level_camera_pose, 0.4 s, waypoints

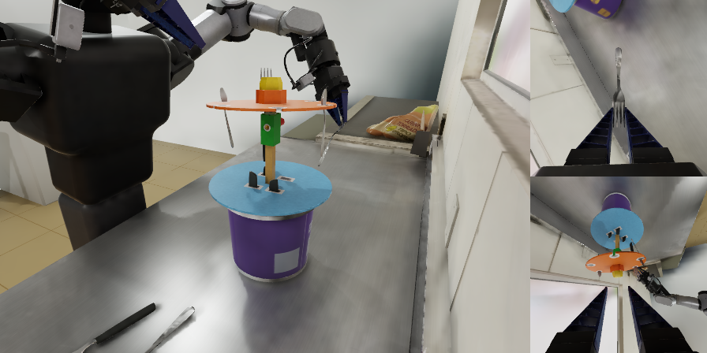R -100 9 465, 60 71 37, -55 2 84, 40. L 211 214 849, 20 81 -56, -37 59 72, 23. Camera 424, 0 41 91, 100 0 0
R475502366560571537445502584040 L553554462520581444463559572023

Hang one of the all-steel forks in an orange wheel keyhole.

R475502366560571537445503584040 L545527426530578445540542582000
